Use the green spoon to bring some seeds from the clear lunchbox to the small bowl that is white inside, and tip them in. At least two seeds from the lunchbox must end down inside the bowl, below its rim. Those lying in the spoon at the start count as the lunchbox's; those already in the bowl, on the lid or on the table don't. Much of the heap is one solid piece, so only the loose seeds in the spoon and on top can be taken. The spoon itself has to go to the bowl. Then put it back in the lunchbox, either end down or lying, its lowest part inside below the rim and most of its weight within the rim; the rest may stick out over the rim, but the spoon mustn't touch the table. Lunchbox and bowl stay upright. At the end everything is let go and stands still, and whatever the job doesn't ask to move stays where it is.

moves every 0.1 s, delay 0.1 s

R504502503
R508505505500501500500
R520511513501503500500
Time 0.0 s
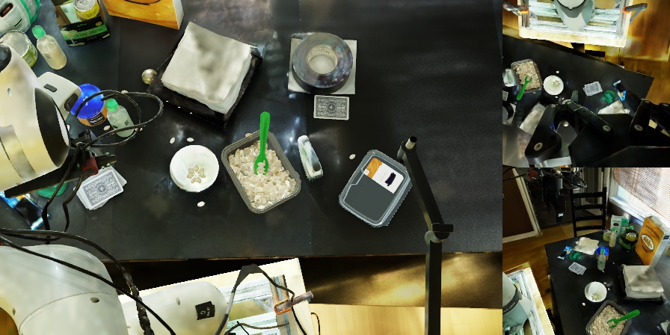C572 R419763337505599485404501472088e465684238

R531517520502504500500
R547526531503506500489
R557532538504507501489
R566538543504507501485
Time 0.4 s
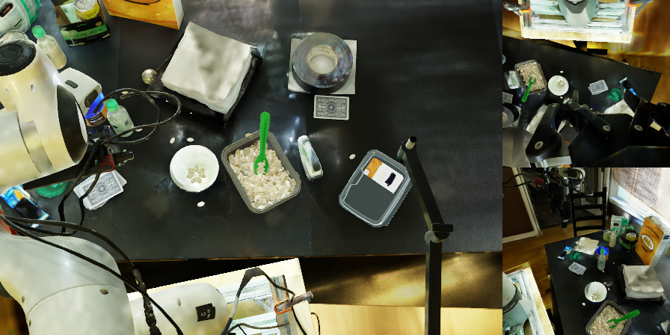C572 R425766341505599486403501476085e464684239

R571541546504507501493
R573543547504508501487
R574543548504508501493
R574543548504508500488
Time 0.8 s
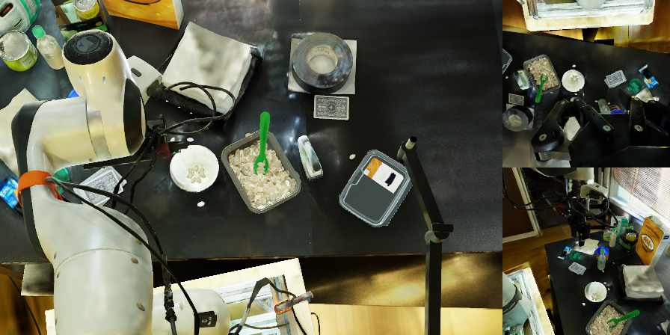C572 R447779355502599490401501487065e462681247

R574543549504507500493
R573543549503507500488
R573543550503507499493
R570543550503507499489
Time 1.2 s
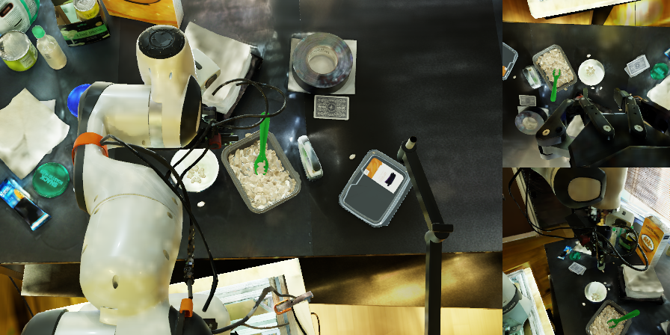C572 R468792367500600494400500497050e462678261

R568544549502506499494
R561546544502505499495
R554548541502504500500
R547550538502503500500
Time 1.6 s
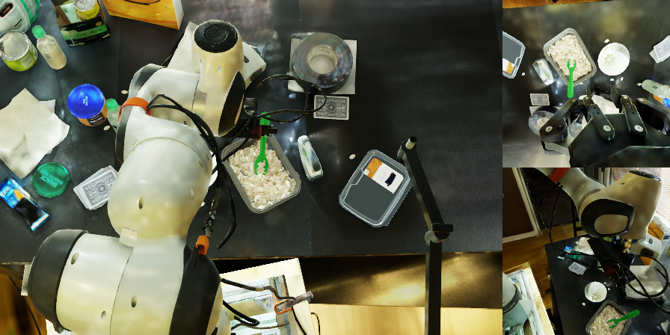C572 R487805379500600497400500505041e463678281

R543551535502503500500
R540550533
R538548531502502500500
R534541527
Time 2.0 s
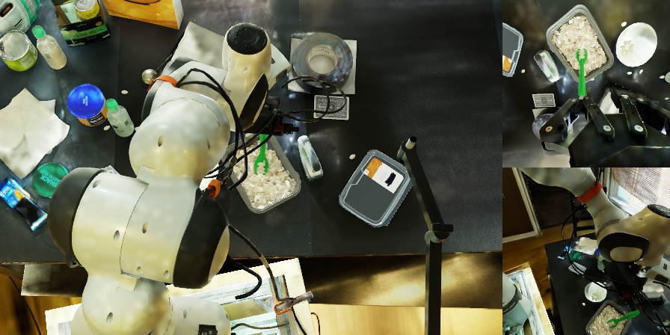C572 R498819386500600498400500510041e465683299

R530535524502501500500
R523525520
R517516517
R510508514
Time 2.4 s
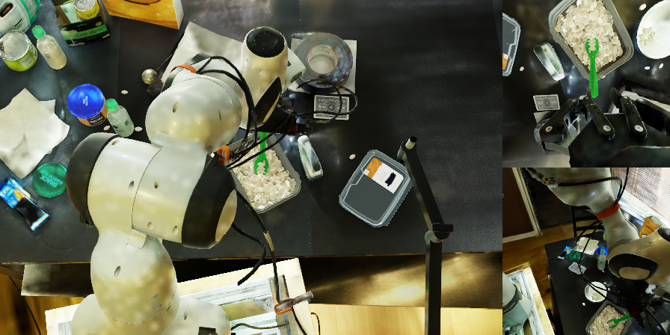C572 R506830391500600498401500512041e467688311

R506502511
R504499509
R503498507
R502498506
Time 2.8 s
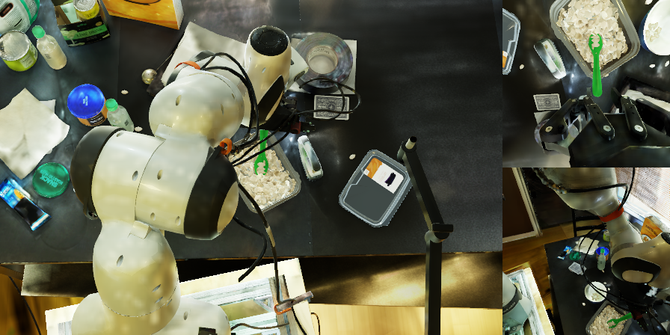C572 R507832392500600498401501512041e468690314

R502499505
R502499503
hold
hold
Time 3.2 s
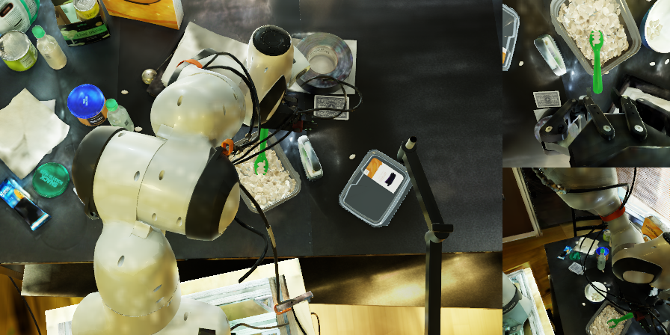C572 R508831394500600500401500511041e468690314

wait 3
R500503500
R500505500
R499511500
R499517499500499500500
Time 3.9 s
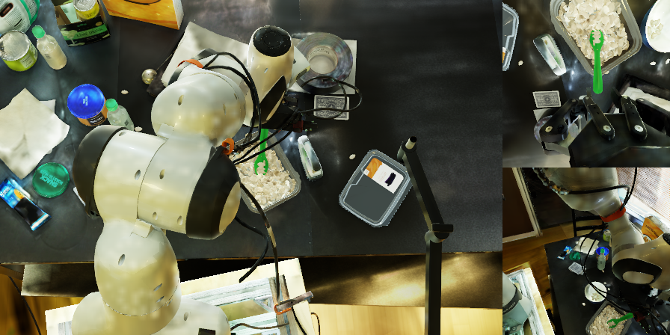C572 R508832394500600500401500511041e469690314

R499521499
R500522498500498500500
R500519498
R501515499
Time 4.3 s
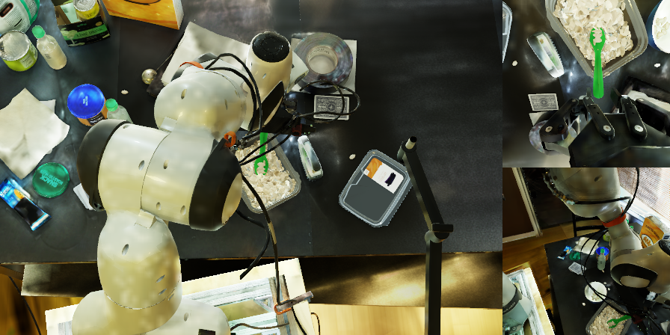C572 R507838394500600500400500510041e469693317

R500512500
R500509501
R500506501
R500506501
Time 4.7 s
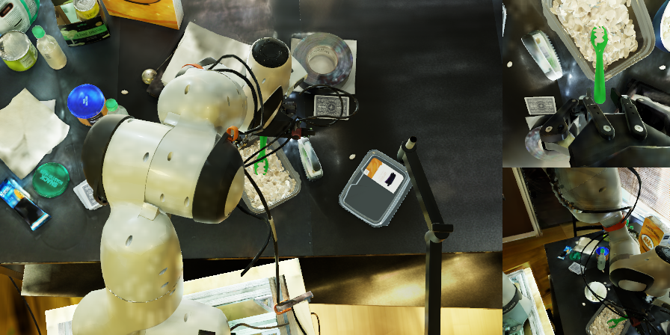C572 R507842393500600500400500509041e470695320

R501507500
R501506500
R501505500
R501503501
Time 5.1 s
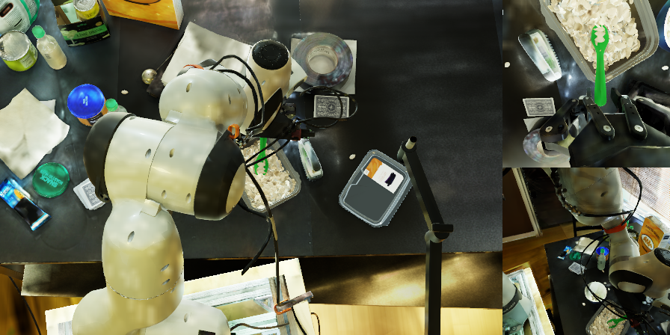C572 R507844393500600500400500509041e470696321

hold
hold
hold
R500499500500499500460
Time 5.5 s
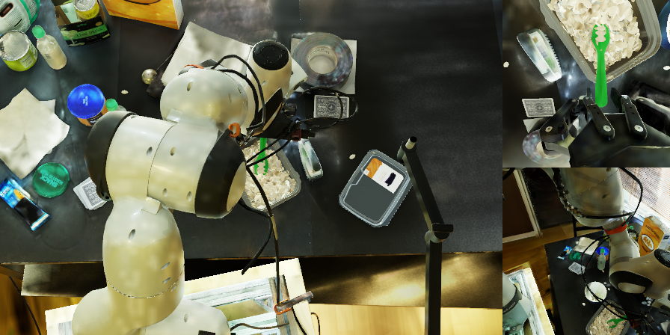C572 R507845393500600500400500509041e470696322

R500499500500499500460
R500499499500499500463
R499499499500500500472
R499500499500500500478
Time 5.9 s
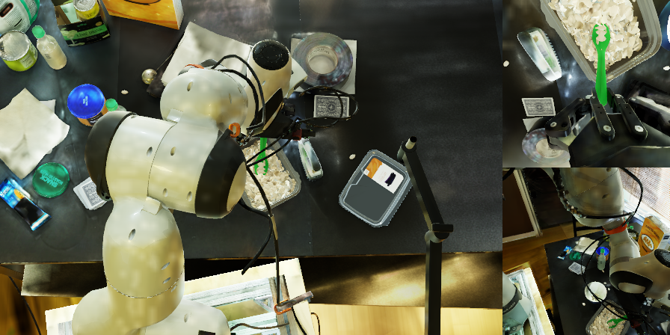C572 R507845394500600500400500509023e470696322

R499499499500500500478
R499499499500500500478
R500499499
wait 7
R499499499499500500490
R499498499498500500490
R499497499495500501490
R499495499492500502490
R500493499489500502490
R502492500486501502490
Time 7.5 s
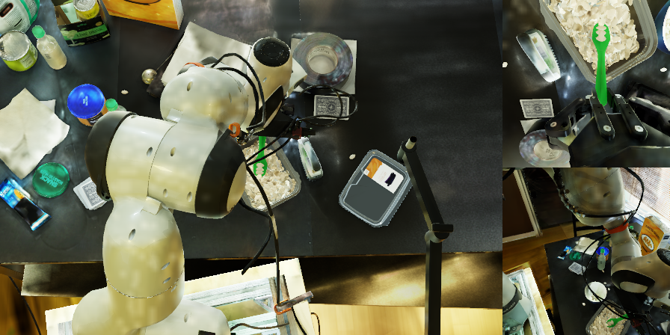C572 R506844393498600497400498508023e470696322

R503489501485502501490
R503489502484502500490
R501487503485503499490
R499486503486504498490
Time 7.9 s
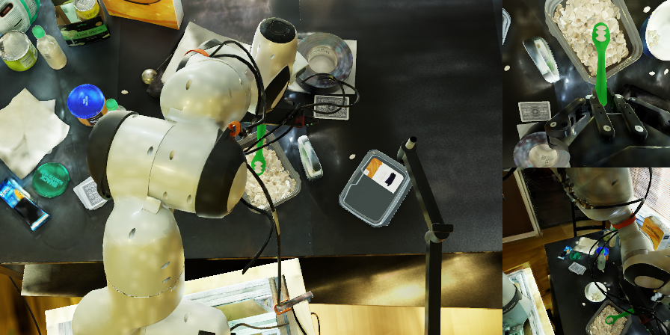C572 R505839393493599485400494508023e471696322

R499487503488508498490
R500488502489512498490
R503493500491518498490
R505497499493523497490
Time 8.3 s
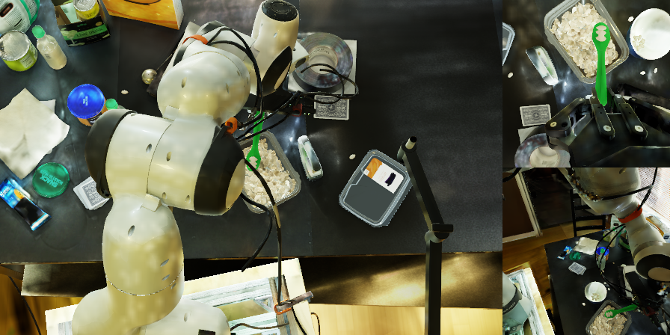C572 R504835393491597477401494513023e470697323

R504501497494527498490
R503504495495530499490
R501504492496532499490
R500504489497532499490
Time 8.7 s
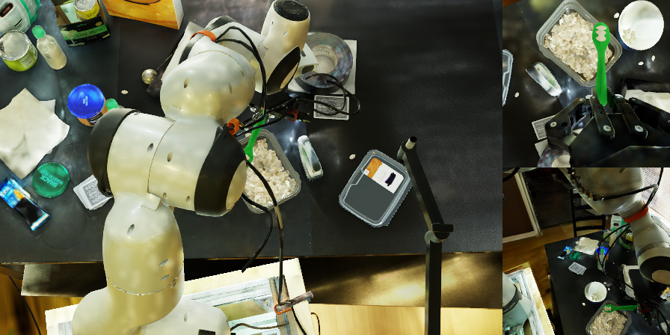C572 R505834392485596477408495539023e471697323

R498504485497532499490
R496503482497532499490
R494502481498531499490
R492500481499530499490
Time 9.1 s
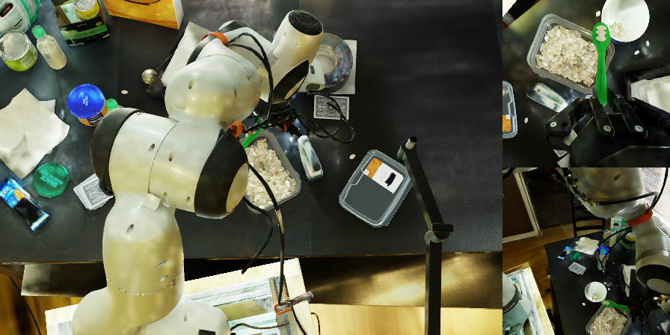C572 R505836389478595480423496564023e471697322

R491498480500528498490
R490497480500526498490
R489497479499524499490
R488497480499523499490
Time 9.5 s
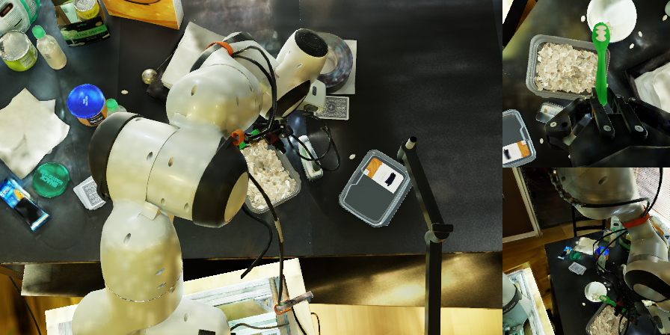C572 R504837384474595486442496581023e471694319

R489498482499521499490
R489498484500519498490
R491497487500515498490
R492497490500512498490
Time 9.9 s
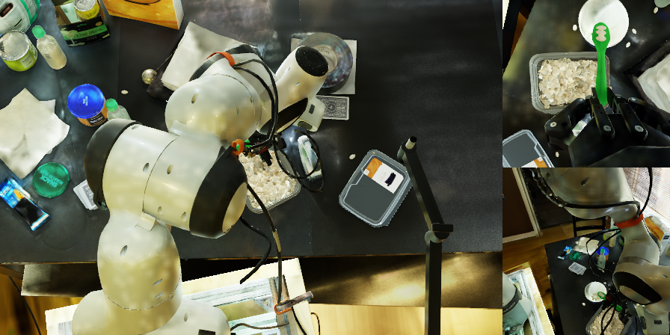C572 R502837379472595490457496590023e471692315

R493496494499508499490
R495496496499506499490
R496497498499505499490
R497497499499504499490
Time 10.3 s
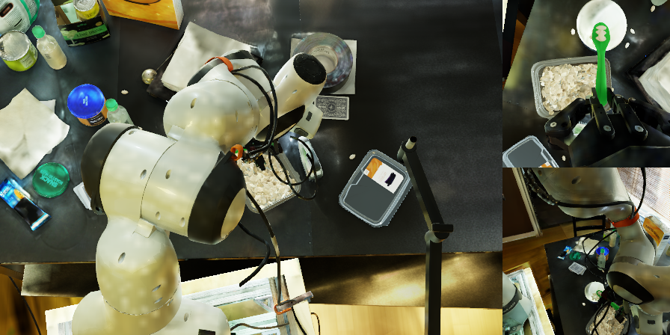C572 R500837378471595492462497592023e470690314

R497498499499504499490
R497498499499504499490
R497498499500503499490
R498498499
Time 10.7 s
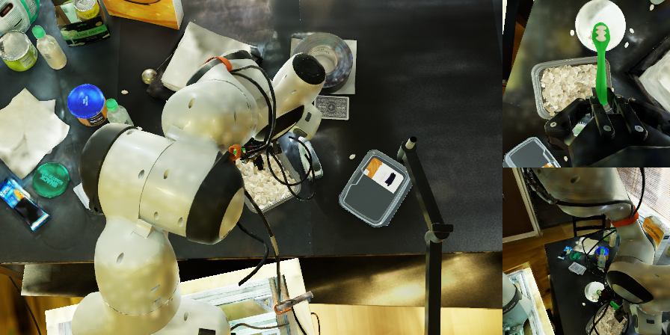C572 R500837378472596492464497593023e470690313

hold
hold
hold
hold
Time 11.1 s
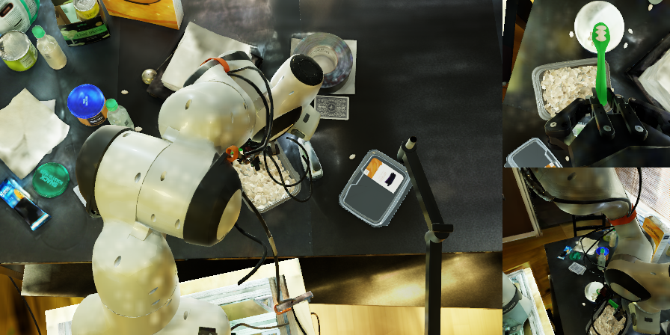C572 R500836377472596492465497594023e469690313

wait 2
R500500501500499498490
R500500501499499496490
R499499501498499491490
R498497500497499486490
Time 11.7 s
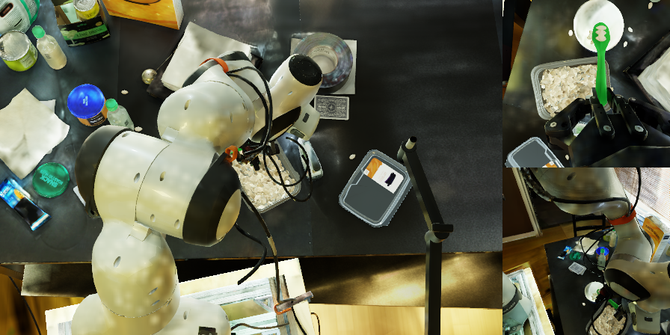C572 R500836378474596493465498594023e468689312

R496495499497498480490
R494493499497498477490
R491491498497498476490
R491490498497499476490
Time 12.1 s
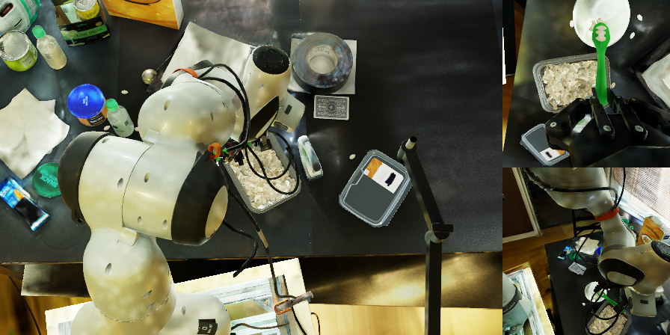C572 R499835379493599489465508593023e464688311

R491488497498500476490
R493487496499501475490
R493485496500502475490
R492484496501502476490
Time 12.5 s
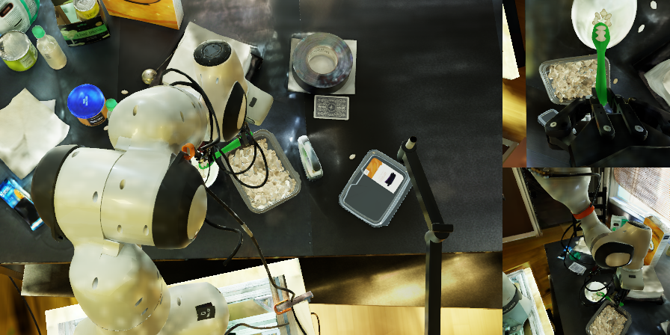C572 R495832379519597487468519593023e457686308

R491484496501502476490
R492483495500503476490
R494484495499503476490
R495484496499503477490
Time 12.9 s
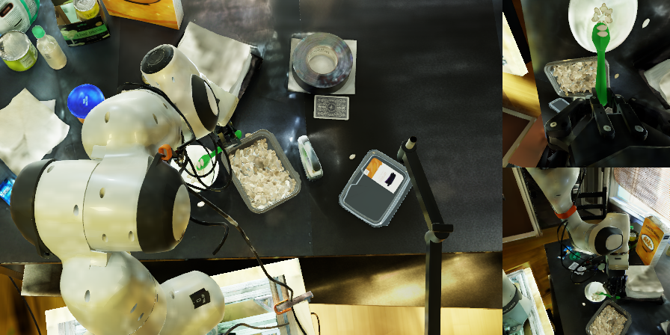C572 R489829378540591488475523594022e452685305

R500486499499502482490
R505488502499501485490
R511490504499501489490
R514491505499500492490
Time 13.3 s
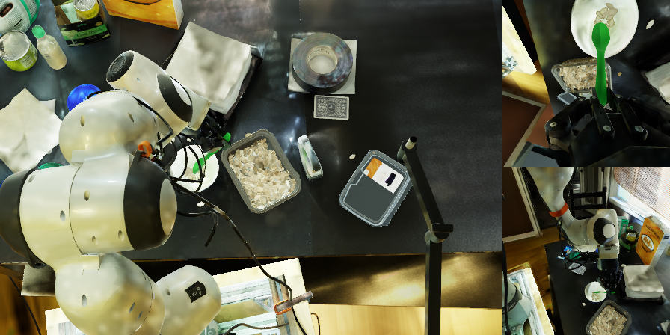C572 R485827376552584487480526594022e448685304

R515492506499500493490
R514492507498500494490
R513493507498500494490
R512493507498499494490
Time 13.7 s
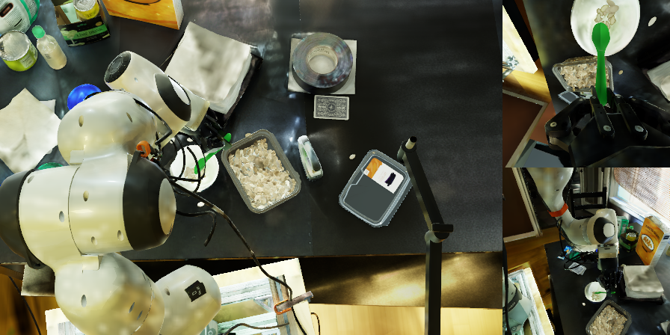C572 R486827375554583487482527595022e448685304

R510495507499499495490
R507498504499499497490
R504500502
R502501501
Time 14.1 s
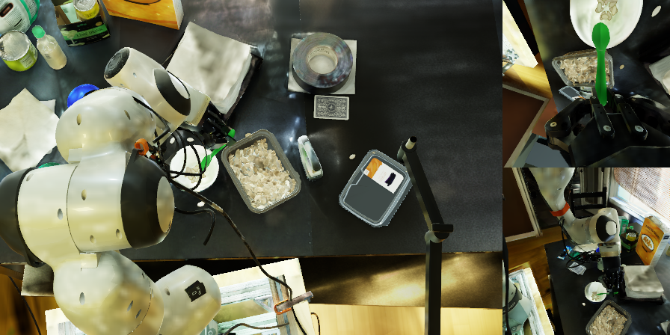C572 R488825377557581486482528594022e447685304

hold
hold
hold
hold
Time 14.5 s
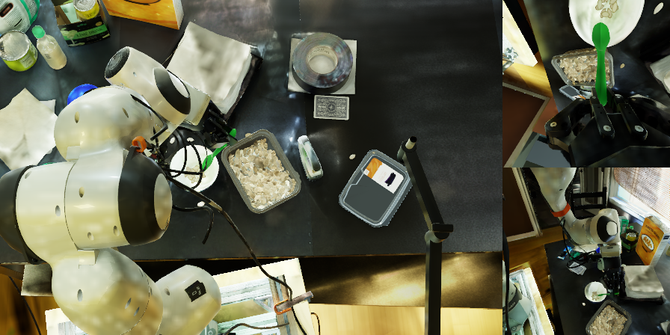C572 R489825377558581486482529594022e447685305

hold
R502497499501500502490
R504495499501499504490
R510489500502497510490
R515484501502494515490
R519484504502488520490
R521487505501483523490
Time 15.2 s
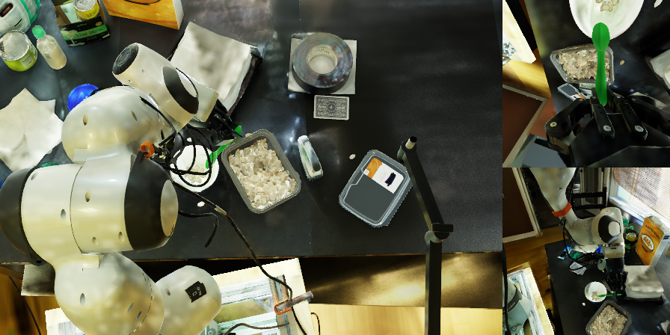C572 R493823379555583488479528594022e450684303

R518495507500478524490
R514502510498474522490
R510507514498471520490
R508511517498469518490
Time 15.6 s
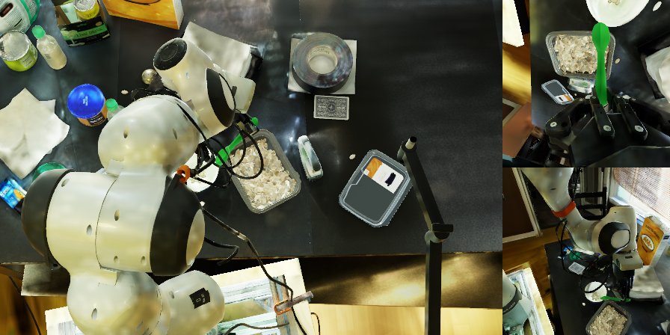C572 R500821382541591495459524588022e457682299

R506513518498468516490
R507514519498468515490
R507514520498468514490
R509513522498468513490
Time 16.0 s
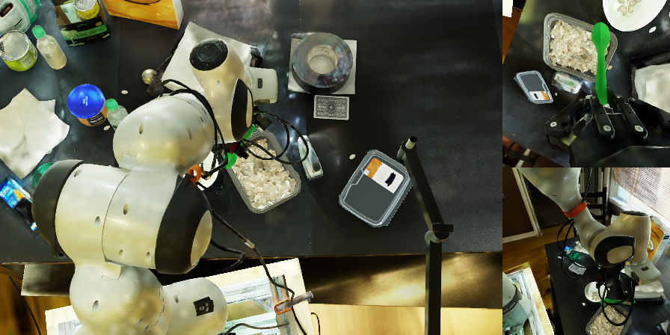C572 R502823386522597501428516567022e460683302

R509512521498468512490
R508511520498468512490
R507513516498469512490
R505514513497471512490
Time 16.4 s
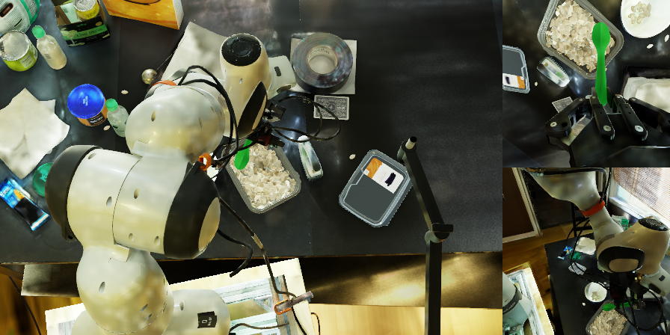C572 R504826390509600504409507540022e463686307

R507521511497475510490
R508527509498478508490
R508533508498484506490
R507537506499488504490
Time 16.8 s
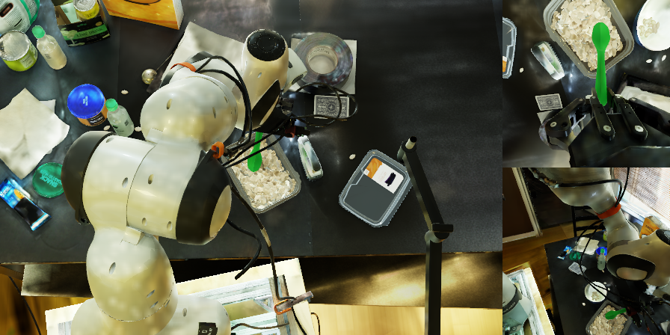C572 R506831392500600501401500516022e466689313

R505534506500493503490
R503529507501496502490
R503522508502498501490
R503516508503499501490
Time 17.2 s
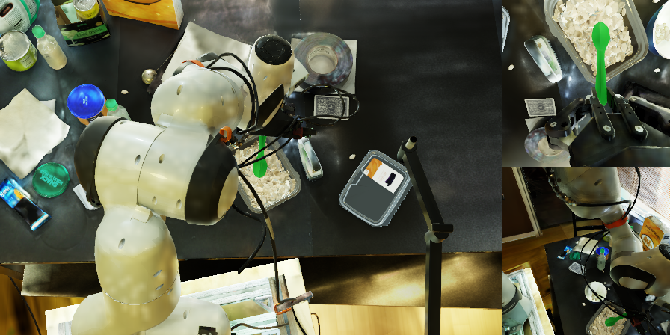C572 R507840392498600497400498509022e468694319

R503511508503499501490
R503508507504499501490
R503505507504500501490
R503503506504500501490
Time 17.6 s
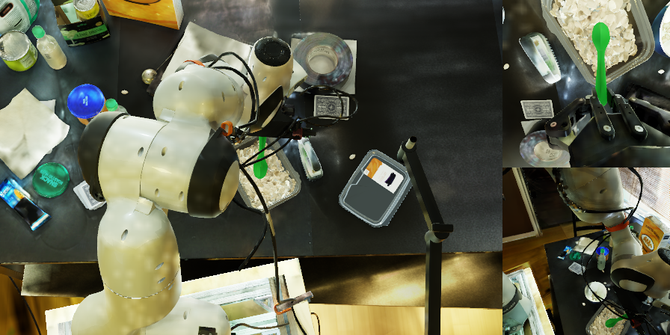C572 R507843392498600497400498508022e468696322

R503502506503500501490
R503502506503500501490
R503502506503500501490
R503502504
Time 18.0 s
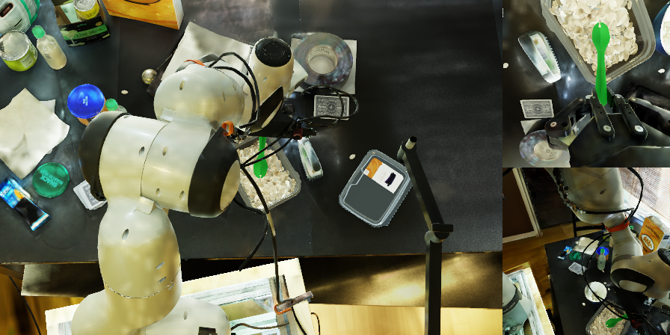C572 R507844393498600498400498508022e468696322

R502502503
R501502501
hold
hold
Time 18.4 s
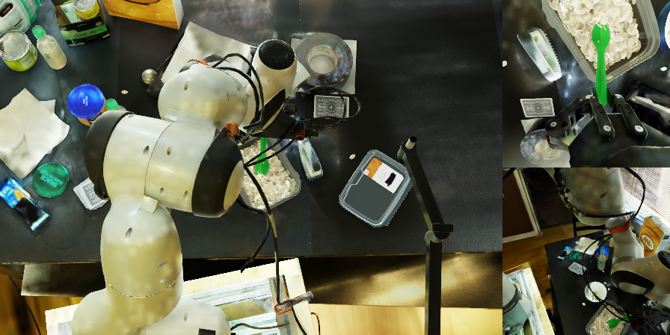C572 R508844393497600500400497508022e469696322

hold
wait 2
R500499500500500500515
R500499500500500500515
R500499500500500500515
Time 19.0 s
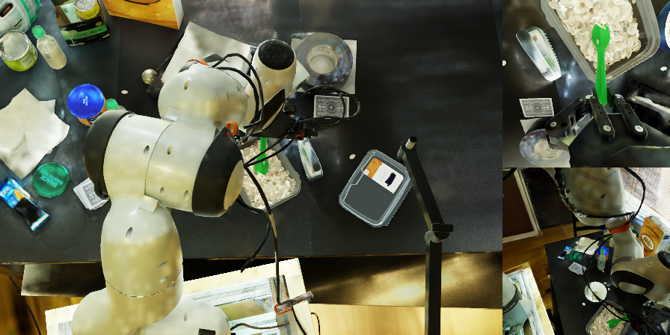C572 R507844394497600500400497508026e470696322

R500499500500500500507
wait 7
R500497499
R500494499
R500483499
R500473499
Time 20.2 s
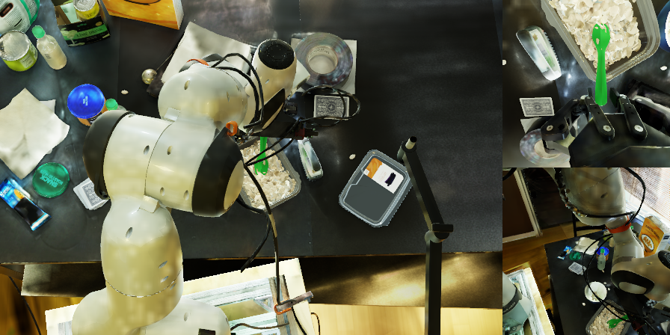C572 R508844394497600500400497508037e469696322

R499458497500500500526
R498447495499500500526
R497443493498500500540
R496444491498501500538
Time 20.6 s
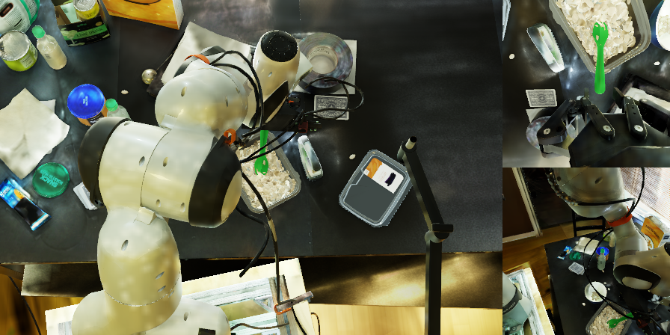C572 R509835396497600502400497506054e469692317

R496456489497502500530
R496468488497502499521
R496482488497502499512
R496492488497502499500
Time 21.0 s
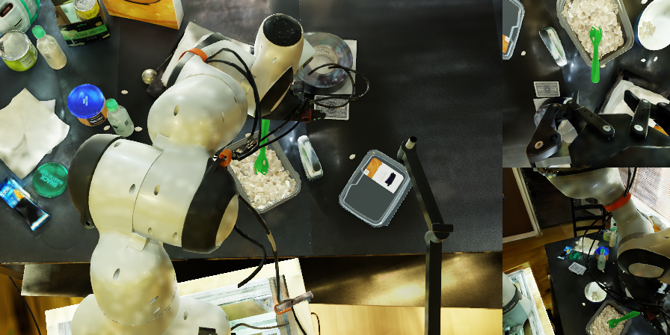C572 R508822397496600503400496506086e468687309

R497497488496502499500
R497499488496502499500
R498498489497502499500
R498498489497502498500
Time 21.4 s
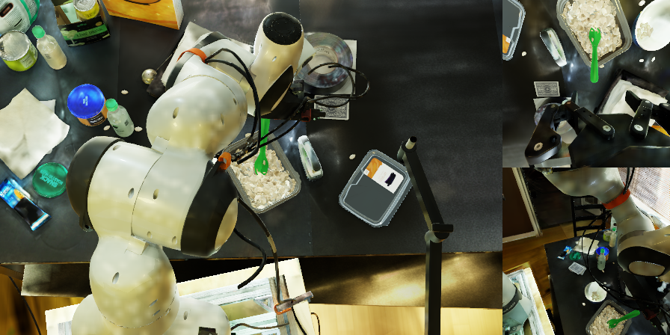C572 R508821396496600502400495506088e468687308

R498498491498502499500
R497497494
R498497496
R500498498
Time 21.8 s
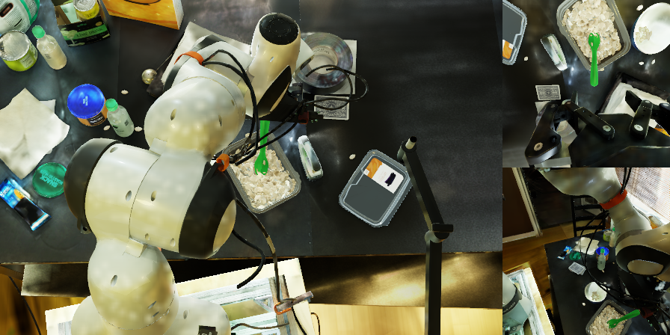C572 R507821394497600500400497507088e467686308

hold
hold
hold
hold
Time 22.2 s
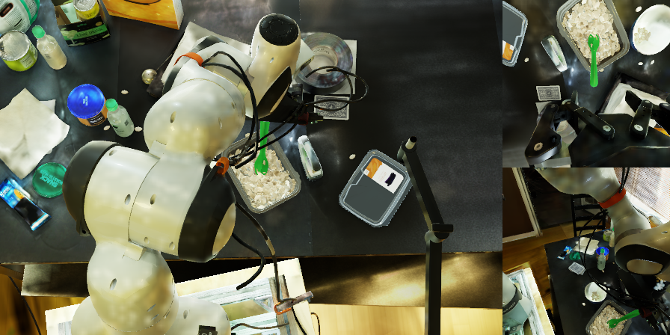C572 R507820393497600500400497508088e467686307

hold
hold
hold
hold
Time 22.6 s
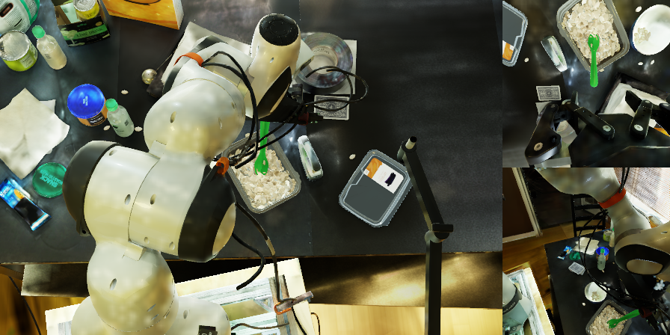C572 R507820393497600500400497508088e467686307

hold
hold
hold
hold
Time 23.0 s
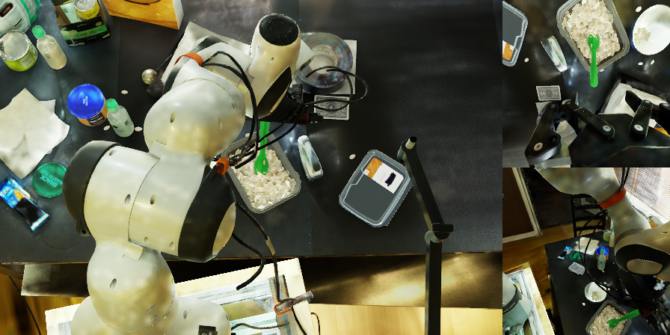C572 R507820393497600500400497508088e467686307

hold
hold
hold
hold
